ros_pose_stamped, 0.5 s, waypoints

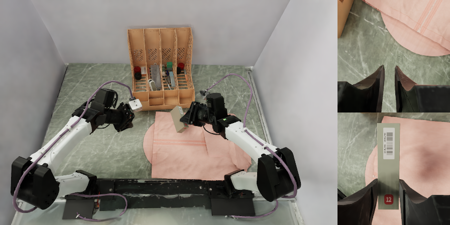R 289 -109 128, 54 59 -60, 18 -77 -61, 30. L 254 134 150, 32 -65 -69, -90 -44 0, 13. Camera -169 -1 947, 52 -3 -86, -1 -100 3
right_pose: {position: {x: 0.2886, y: -0.1093, z: 0.1278}, orientation: {x: -0.893, y: 0.011, z: -0.299, w: 0.336}}
right_gripper: {position: 0.0299}
left_pose: {position: {x: 0.2540, y: 0.1344, z: 0.1501}, orientation: {x: 0.782, y: -0.485, z: 0.332, w: 0.207}}
left_gripper: {position: 0.0131}

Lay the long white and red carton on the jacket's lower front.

right_pose: {position: {x: 0.2274, y: -0.0728, z: 0.1193}, orientation: {x: -0.852, y: 0.023, z: -0.264, w: 0.452}}
right_gripper: {position: 0.0000}
left_pose: {position: {x: 0.2539, y: 0.1341, z: 0.1505}, orientation: {x: 0.784, y: -0.484, z: 0.329, w: 0.207}}
left_gripper: {position: 0.0121}
